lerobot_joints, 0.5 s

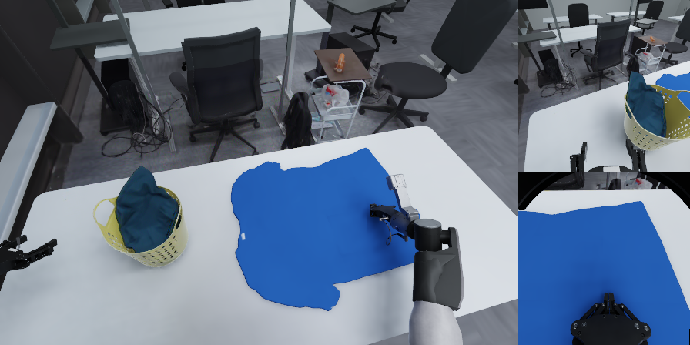R joints 2 26 29 -84 -2 46 35, 480 -526 11, 72 -7 -69, -9 -100 0, 0. L joints 2 50 -33 -105 -16 58 -59, 465 429 250, 76 -31 -58, -38 -93 0, 70. Camera 137 -19 794, 60 -14 -79, -23 -97 0
{"right_j1.pos": 1.8, "right_j2.pos": 26.3, "right_j3.pos": 29.3, "right_j4.pos": -83.7, "right_j5.pos": -2.4, "right_j6.pos": 45.9, "right_j7.pos": 35.3, "right_grip.pos": 0, "left_j1.pos": 2.2, "left_j2.pos": 49.7, "left_j3.pos": -33.3, "left_j4.pos": -105.2, "left_j5.pos": -16.3, "left_j6.pos": 58.2, "left_j7.pos": -59.1, "left_grip.pos": 100}

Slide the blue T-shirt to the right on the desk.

{"right_j1.pos": 9.3, "right_j2.pos": 37.4, "right_j3.pos": 31.2, "right_j4.pos": -61.8, "right_j5.pos": -1.7, "right_j6.pos": 37.8, "right_j7.pos": 39.0, "right_grip.pos": 0, "left_j1.pos": 2.2, "left_j2.pos": 49.7, "left_j3.pos": -33.3, "left_j4.pos": -105.2, "left_j5.pos": -16.3, "left_j6.pos": 58.2, "left_j7.pos": -59.1, "left_grip.pos": 100}
